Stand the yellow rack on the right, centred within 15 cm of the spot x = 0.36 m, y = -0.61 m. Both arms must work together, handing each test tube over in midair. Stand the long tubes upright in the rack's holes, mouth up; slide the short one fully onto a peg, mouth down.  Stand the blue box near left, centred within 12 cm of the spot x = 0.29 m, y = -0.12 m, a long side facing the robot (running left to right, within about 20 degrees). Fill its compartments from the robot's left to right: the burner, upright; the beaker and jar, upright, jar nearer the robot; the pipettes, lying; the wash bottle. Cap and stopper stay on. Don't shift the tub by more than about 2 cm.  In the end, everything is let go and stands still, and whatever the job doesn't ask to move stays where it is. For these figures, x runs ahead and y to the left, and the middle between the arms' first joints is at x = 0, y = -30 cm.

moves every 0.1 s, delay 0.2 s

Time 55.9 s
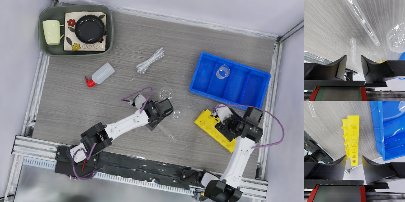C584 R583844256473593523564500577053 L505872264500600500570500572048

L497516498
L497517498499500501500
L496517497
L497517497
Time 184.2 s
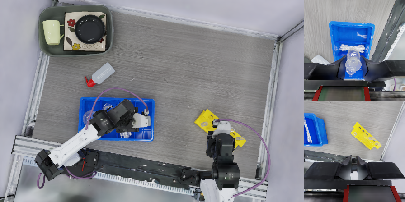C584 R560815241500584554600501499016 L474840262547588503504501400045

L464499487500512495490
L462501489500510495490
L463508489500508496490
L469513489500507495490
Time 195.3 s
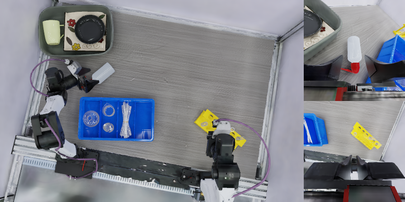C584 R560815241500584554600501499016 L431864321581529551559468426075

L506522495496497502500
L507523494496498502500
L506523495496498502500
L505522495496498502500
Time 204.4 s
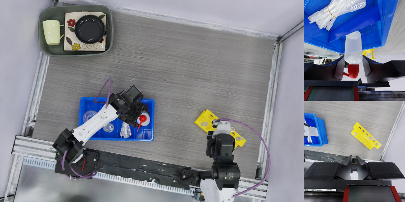C584 R560815241500584554600501499016 L490853266529594482550501587056

L496516496
L496516495499500502490
L496515496
L497512497
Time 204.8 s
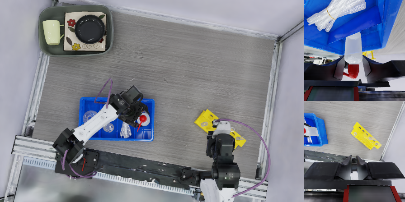C584 R560815241500584554600501499016 L490855265529594482550501587056

L496512496
L496510496
L496510496
L496509496
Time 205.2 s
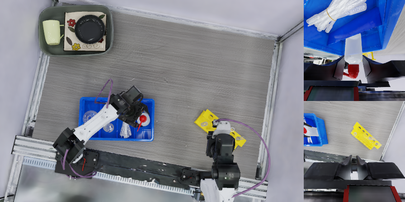C584 R560815241500584554600501499016 L490856265529594482550501587056

L496509496
L497508497
L499504499
hold
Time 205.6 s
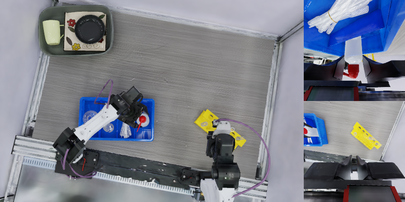C584 R560815241500584554600501499016 L489857265528594481550502587056

hold
hold
hold
hold
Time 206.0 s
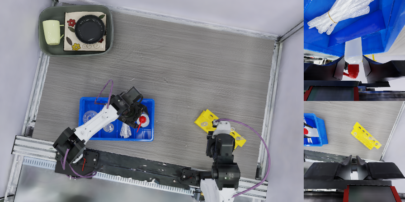C584 R560815241500584554600501499016 L489858265529594481550502587056

L499501500500500500516
L499501500500500500516
L499501500500500500516
hold
hold
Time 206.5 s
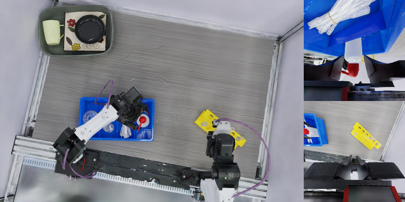C584 R560815241500584554600501499016 L489858264528594481550502587070

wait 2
L492495501500501501500
L485491502499502501500
L477483504498502502500
L472476507498502502500
L473460511
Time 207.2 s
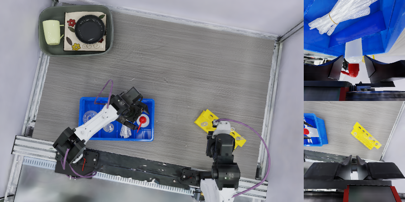C584 R560815241500584554600501499016 L488858265528594481550503586072

L478445514502502497500
L480435516504502496500
L479434515504502495500
L482451507502502497500
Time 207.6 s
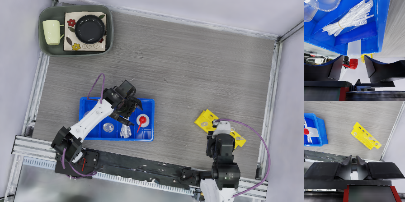C584 R560815241500584554600501499016 L481851269526594479549506587072

L487469499501503498500
L492483492499503499500
L496486493500503499500
L498486496501502498500
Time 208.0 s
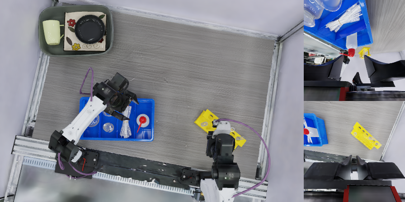C584 R560815241500584554600501499016 L477840274528594482549503587072

L499486497502502497500
L500487499502501497500
L500489499502501497500
L501493500
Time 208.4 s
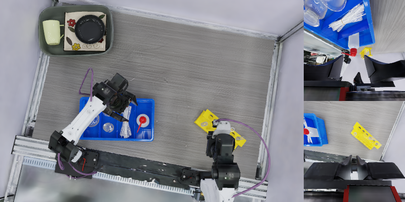C584 R560815241500584554600501499016 L476839272527594480550504587072

L500498501
hold
L500501502
L500501502
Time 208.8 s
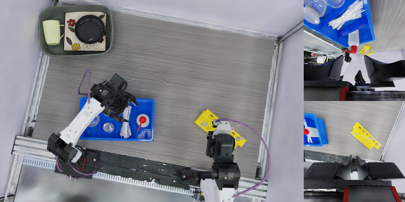C584 R560815241500584554600501499016 L476837272529594482551501586072

L501502501
L501502501
L501502501
L501502501
L501502501
L500502501
L501502501
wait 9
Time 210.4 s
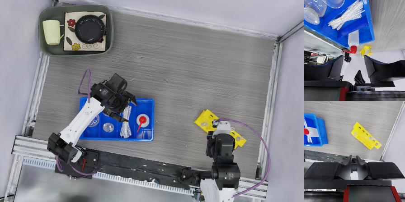C584 R560815241500584554600501499016 L476837272529594481551502586072

hold
hold
hold
hold
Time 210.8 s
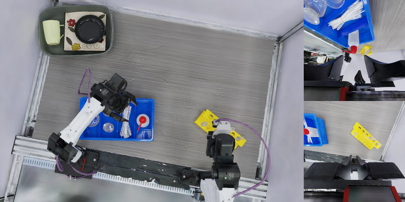C584 R560815241500584554600501499016 L476837272529594481551502586072

hold
hold
hold
hold
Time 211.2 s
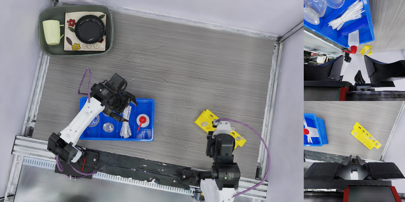C584 R560815241500584554600501499016 L476837272529594481551502586072

done
